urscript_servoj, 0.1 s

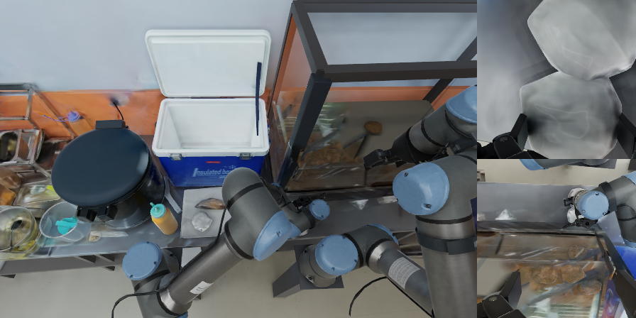R joints -75 -43 -102 -115 88 189, 189 -400 628, 18 1 -98, -10 100 0, 87. L joints -152 -141 -99 -29 96 -77, 209 -303 27, 10 2 -99, 26 -97 1, 80. Camera -164 24 1234, 54 -3 -84, -3 -100 2
servoj([-1.3047, -0.7474, -1.7860, -2.0028, 1.5363, 3.2964]) # right
rq_move(1) # right
servoj([-2.6473, -2.4609, -1.7259, -0.5013, 1.6759, -1.3474]) # left
rq_move(21) # left

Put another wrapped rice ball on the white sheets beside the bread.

servoj([-2.6437, -2.4689, -1.7253, -0.4939, 1.6759, -1.3438]) # left
rq_move(22) # left
